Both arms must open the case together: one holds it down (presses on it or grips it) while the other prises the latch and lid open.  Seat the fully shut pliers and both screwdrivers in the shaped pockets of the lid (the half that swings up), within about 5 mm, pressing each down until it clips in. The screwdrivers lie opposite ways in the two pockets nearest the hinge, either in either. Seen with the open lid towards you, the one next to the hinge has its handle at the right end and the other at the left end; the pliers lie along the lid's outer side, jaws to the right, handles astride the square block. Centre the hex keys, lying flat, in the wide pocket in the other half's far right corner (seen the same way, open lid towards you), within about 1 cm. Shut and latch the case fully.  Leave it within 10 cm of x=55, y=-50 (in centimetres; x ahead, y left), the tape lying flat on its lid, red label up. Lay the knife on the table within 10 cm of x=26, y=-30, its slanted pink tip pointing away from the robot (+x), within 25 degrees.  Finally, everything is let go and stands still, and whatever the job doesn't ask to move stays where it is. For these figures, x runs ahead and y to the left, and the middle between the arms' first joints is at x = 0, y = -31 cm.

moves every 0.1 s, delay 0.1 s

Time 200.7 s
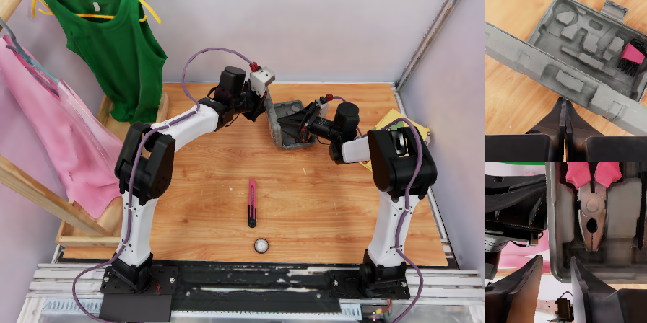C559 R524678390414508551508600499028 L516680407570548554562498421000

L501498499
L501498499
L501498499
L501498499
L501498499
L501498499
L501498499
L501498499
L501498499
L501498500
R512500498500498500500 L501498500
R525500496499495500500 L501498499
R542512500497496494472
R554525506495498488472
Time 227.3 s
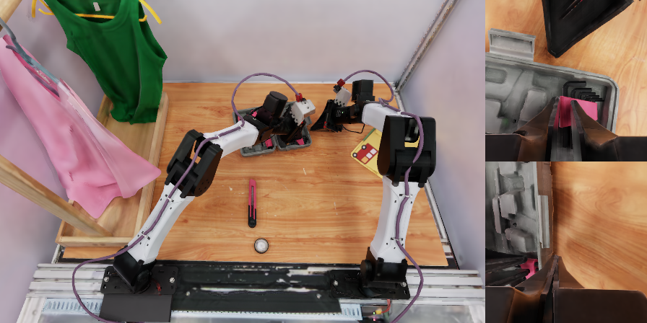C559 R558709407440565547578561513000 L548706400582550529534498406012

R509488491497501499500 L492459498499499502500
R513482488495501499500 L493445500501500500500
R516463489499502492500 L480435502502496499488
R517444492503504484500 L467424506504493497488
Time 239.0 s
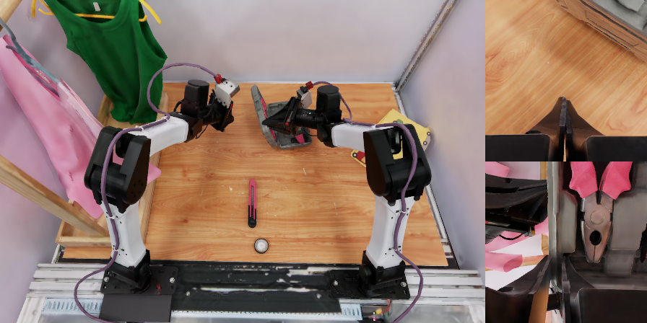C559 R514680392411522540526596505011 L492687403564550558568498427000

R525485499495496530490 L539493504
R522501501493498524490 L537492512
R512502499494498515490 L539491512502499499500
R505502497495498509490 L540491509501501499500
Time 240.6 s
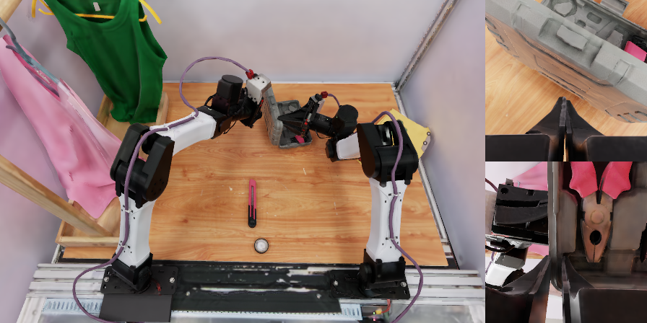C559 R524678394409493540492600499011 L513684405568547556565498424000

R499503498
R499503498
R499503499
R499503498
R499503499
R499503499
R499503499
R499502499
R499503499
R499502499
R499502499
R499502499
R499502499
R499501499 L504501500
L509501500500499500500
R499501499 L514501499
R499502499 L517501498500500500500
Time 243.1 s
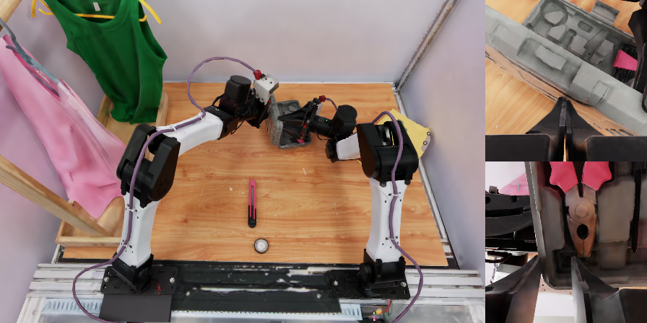C559 R524680393408496539492599489028 L518683405568547556564499423000

R526492502508499499500
R532492503509500499500
R537493507510501499500
R537493511511503499500
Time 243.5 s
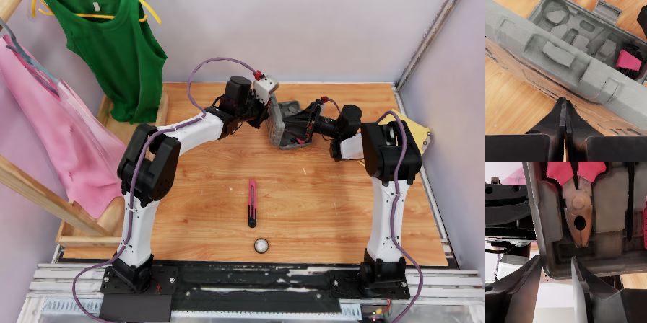C559 R530681391406498534493599485029 L518684405568547556564499423000

R538513513511503487500
R540529515512503474500
R543525517516502466500
R547509517523500462500
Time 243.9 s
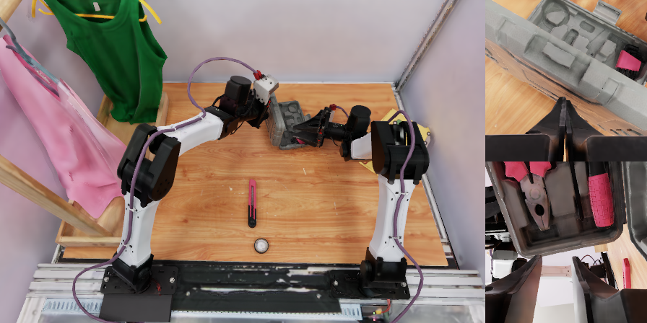C559 R538692391406508532501597476029 L518684405568547556564499423000

R555497524529498455500
R564495531532497448500
R574497543536499443500
R580500550538500438500
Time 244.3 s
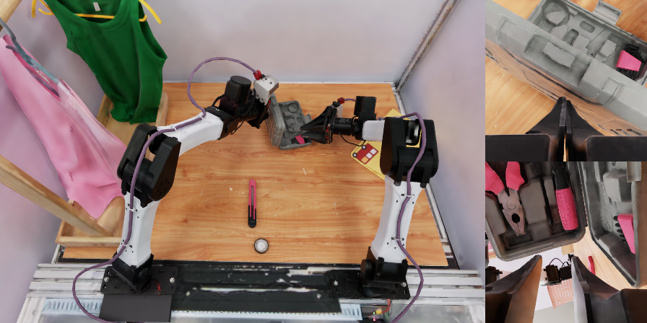C559 R546695395409527532523596485029 L518684405568547556564499423000

R575509547533500441500
R566522539525500447500
R544543526517501459500
R528553522515501468500
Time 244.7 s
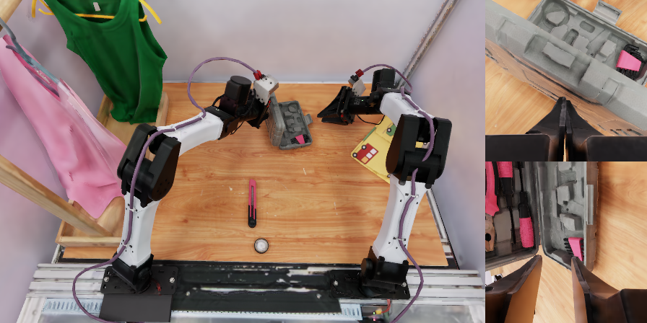C559 R563695407427554542562579506029 L518684405568547556564499423000

R511540520514501477500
R498523520515500482500
R490505521516499486500
R487495520517498489500
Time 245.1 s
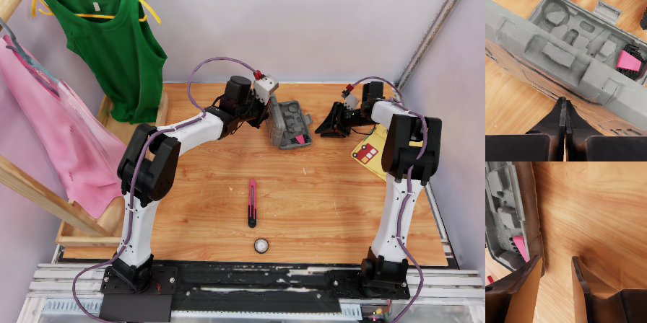C559 R563710403434565538571570504029 L518684405568547556564499423000

R496495519515500489500
R503495519513501489500
R510495521513502489500
R513495521512503489500
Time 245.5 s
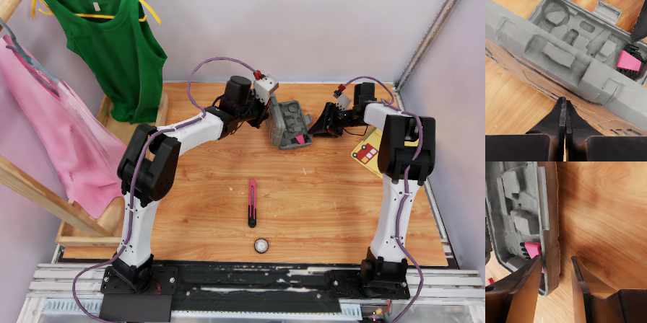C559 R557710403433563538571570509028 L518684405568547556564499423000

R513495521512503488500
R513495521513503488500
R513495521513503488500
R513495521512502489500
R514495521512502489500
R513495521512502489500
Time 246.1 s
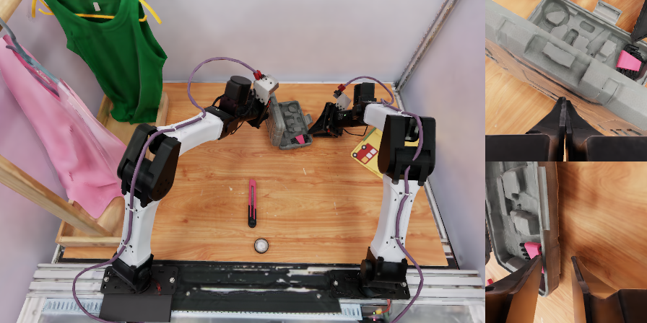C559 R557710403433563539571570509028 L518684405568547556564499423000

R514489518511503489500
R514483515510503489500
R514476512509504490500
R514469510509503491500
R520471514510502493500
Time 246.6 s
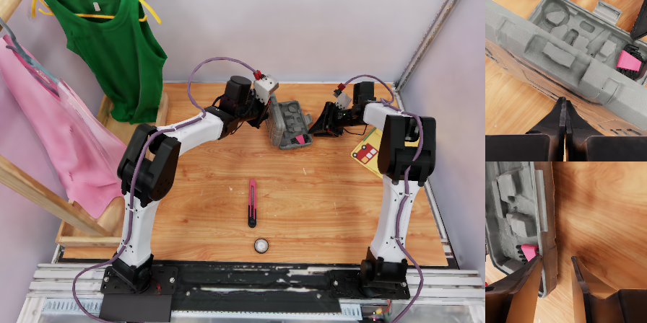C559 R558710403437567540575566507028 L518684405568547556564499423000

R526473520512501494500
R527481524513501495472
R525486527514502496472
R522488526513502496483
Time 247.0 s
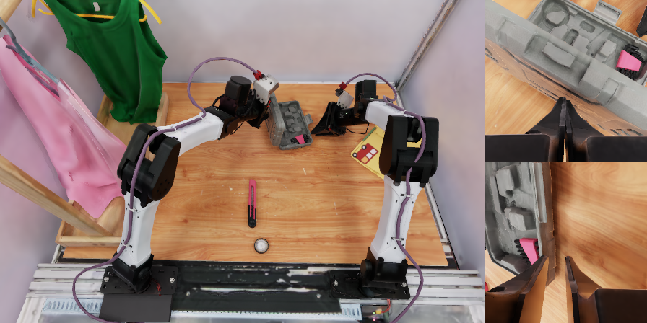C559 R560708403438568540576564508009 L518684405568547556564499423000

R513493523512502497500
R507496521511502497500
R505497520510502497500
R505498516508502497500
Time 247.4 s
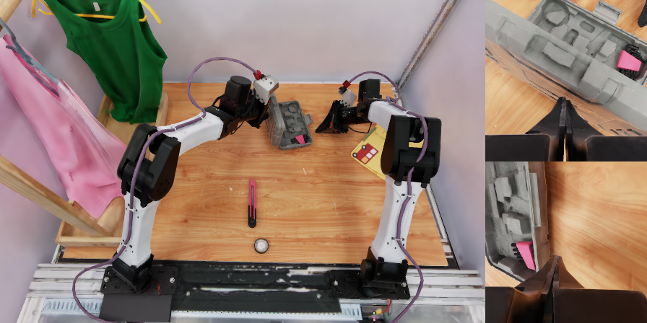C559 R562708404439567543577564510000 L518684405568547556564499423000

R503498514508502497500
R500498513507501498500
R497497512507501498500
R497493513507501498500
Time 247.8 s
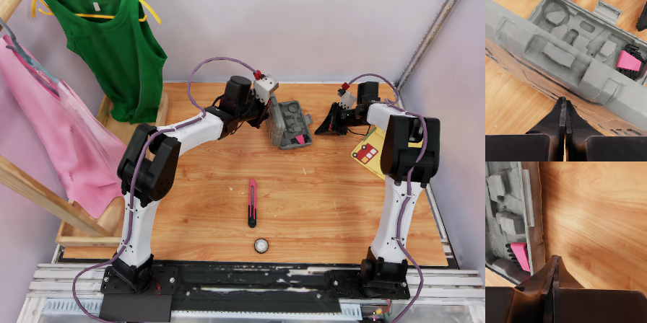C559 R561710404439567543577563510000 L518684405568547556564499423000

R499493514507501498500
R503492515507502498500
R505490517508502498500
R506490517508502498500
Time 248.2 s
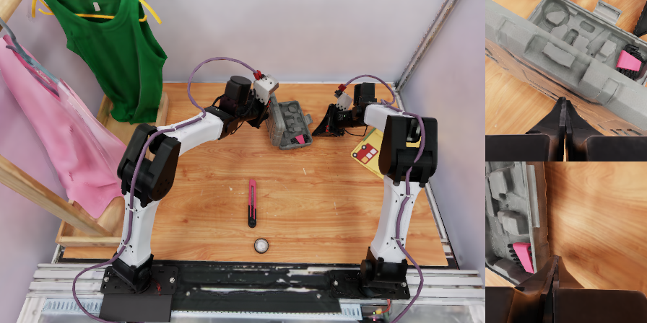C559 R559711403439567542577564510000 L518684405568547556564499423000

R506490517508502498500
R506490517508502498500
R506491516508502498500
R505491513506501498500
R504492510505501499500
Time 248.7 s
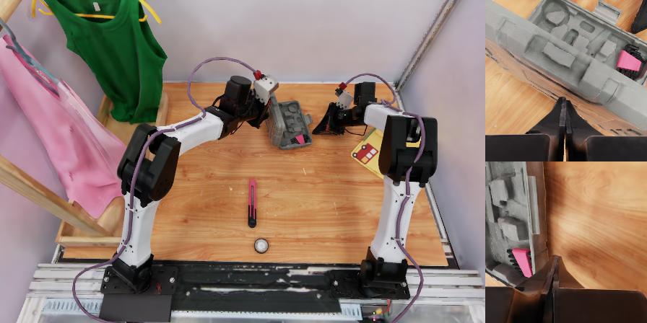C559 R560710405440566545577562511000 L518684405568547556564499423000

R503493506503501499500
R502494505
R502494503
R502494502
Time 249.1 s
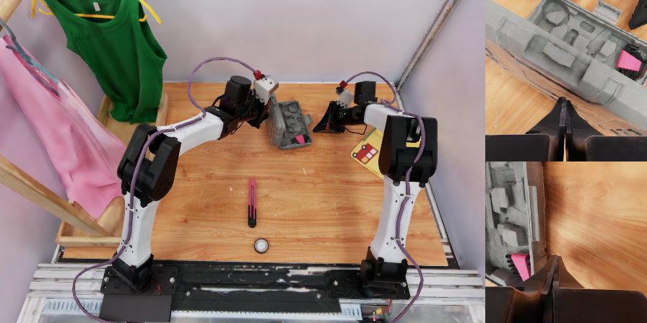C559 R560710407441566547578561512000 L518684405568547556564499423000

R501495501
R500496500
R499497499
R500497499
R500498499
R500498499
R500498499
R500498499
R500498499
R499498499
R499498499
R500498499
hold
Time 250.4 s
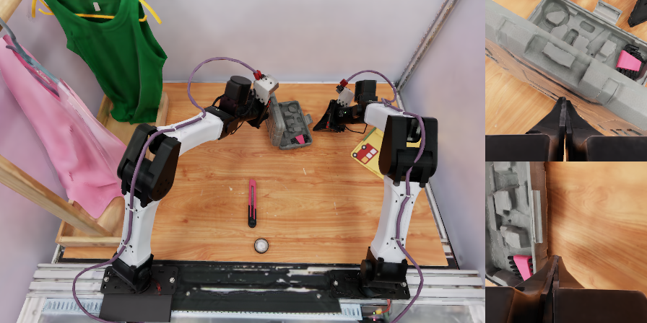C559 R560709407441565548578561513000 L518684405568547556564499423000

hold
hold
hold
L508499500499500501500
L517499501498500502500
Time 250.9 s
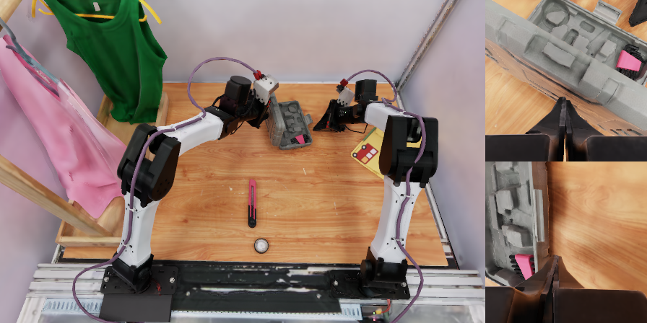C559 R560709407441566548578561513000 L518684405568547556564499423000

L528498505
L537503504498500501500
L543512502
L544517500497500500500
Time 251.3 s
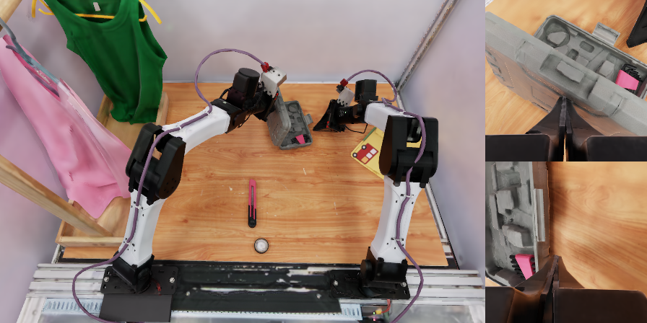C559 R560709407441566548578561513000 L525680409567546558565500424000

L540524501
L534529501497500501500
L522526500497499501500
L516526501
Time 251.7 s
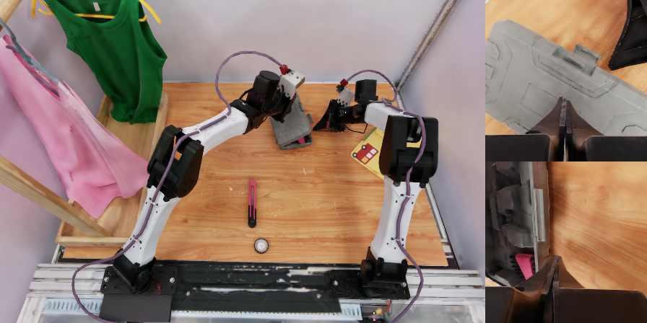C559 R560709407441566548578561513000 L538684409569546557564500423000

L513523501499499500500
L515519502
L515517501
L514515500
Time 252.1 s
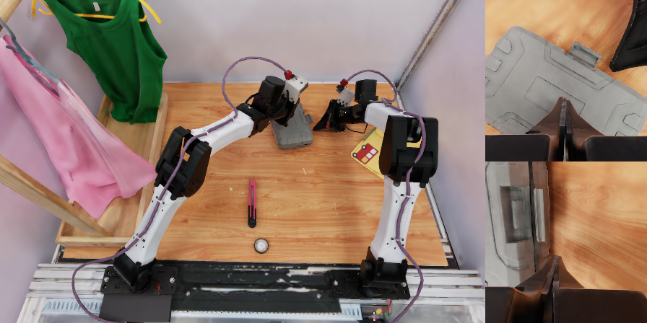C559 R560709407441566548578561513000 L540690410567548556564500423000

L512512500
L510510500
L509509500501501498500
L509511500
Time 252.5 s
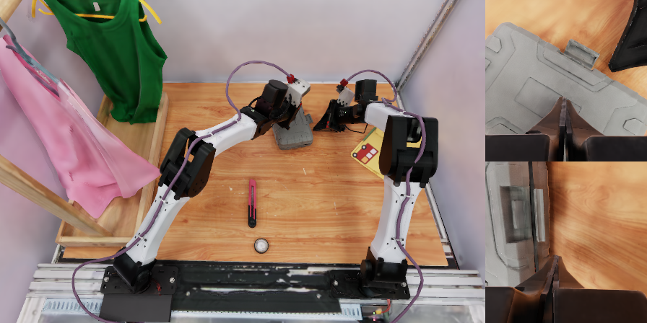C559 R560709407441566548578561513000 L542693410567548556564500423000

L509513499
L509511499
L509508499
L509505498
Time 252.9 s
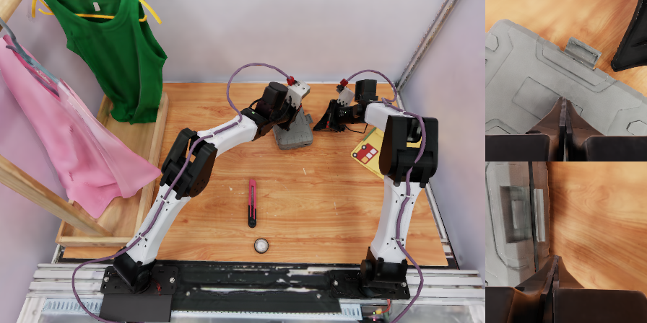C559 R560709407441566548578561513000 L542696410567548556564500423000

L509503498
L508503498
L508503498
L507503498
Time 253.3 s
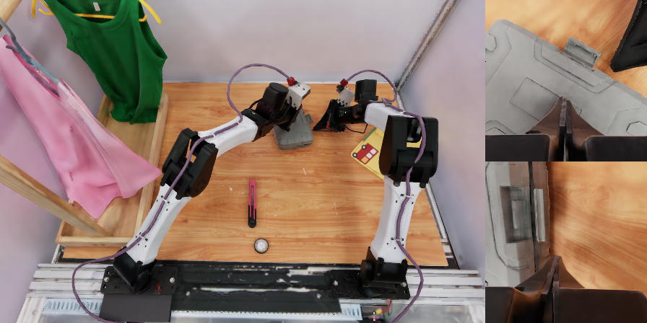C559 R560709407441566548578561513000 L543696410568548556564500423000

L505503499
L502501500
hold
hold
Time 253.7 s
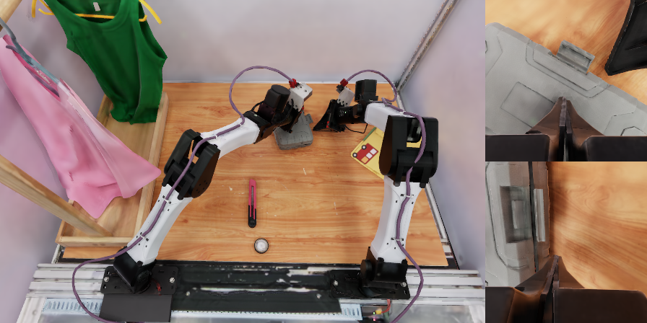C559 R560709407441566548578561513000 L545697410569547556564499423000

hold
R514503500500500491500 L487496500495502505500
R528505501500501482500 L475492499491504510500
R533503507501502476500 L463484501492505510500
R533499514503503473500 L453480504494504509500
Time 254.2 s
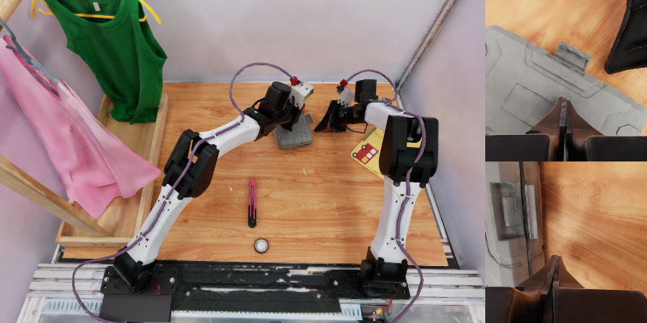C559 R564710407448571547583554512000 L544693409569550553561498421000

R523497521504502473500 L441484503497502506500
R512499524504501474500 L437476500501501502500
R499500526504499478500 L442479493
R487506525503497483500 L452481495505501498500
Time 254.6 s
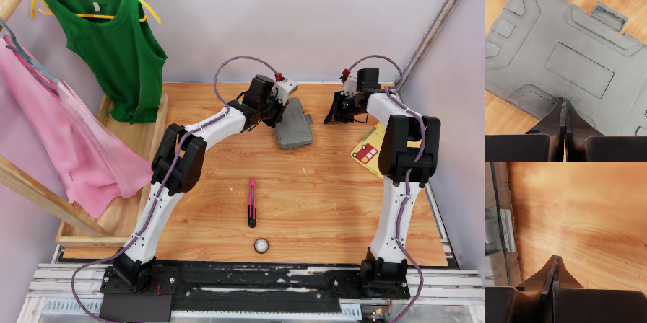C559 R570704414464576554593536512000 L529696411565557550562497422000

R488518513499497488500 L472494497505501498500
R496527503495499492500 L484510496503502499500
R503529496494500494500 L494516495
R505525497495501496500 L497518495501502501500
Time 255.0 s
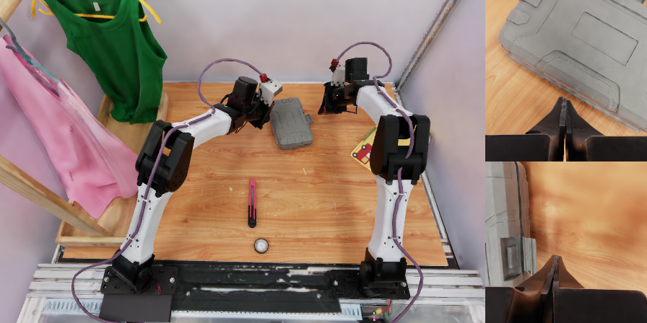C559 R566702419469577556595527517000 L520696410565555552563498423000

R504521499496500496500 L498522495
R504521499496500497500 L497528494498502503500
R503519499497500497500 L495530493497501503500
R501513499 L493529491496501504500
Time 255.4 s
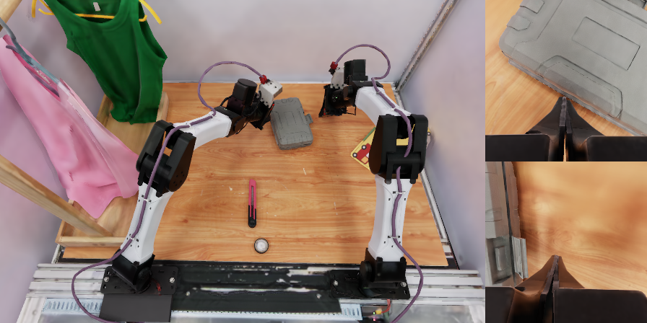C559 R567706419471579554596524515000 L521698411566553553563499422000

R500504500 L493522491497501503500
L493516492498501503500
R498499500 L493514493498501503500
R498498500 L493515492497501503500
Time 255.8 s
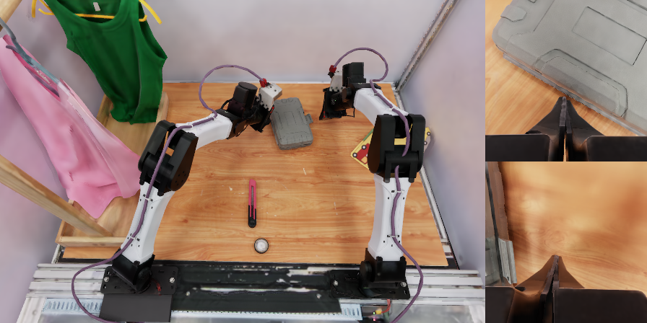C559 R567708419473580553596523515000 L521700411566553553563499422000

R498498500 L494513493497501503500
R498498500 L496507495
R498498500 L497503498
R498499500 L498501498
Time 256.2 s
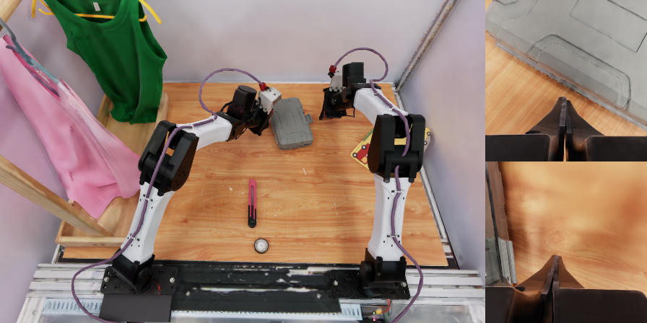C559 R567708419473580553596523515000 L520703410565555552563499422000

R498499500 L498501498
L499500498
hold
hold
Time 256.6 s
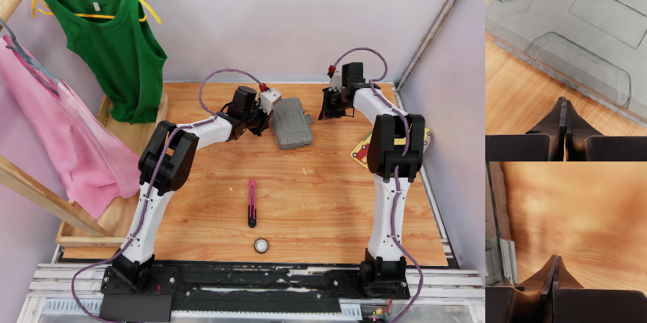C559 R567708419472580553596523515000 L520704409565556551562499422000

hold
L500498500
L501498500
L501497501
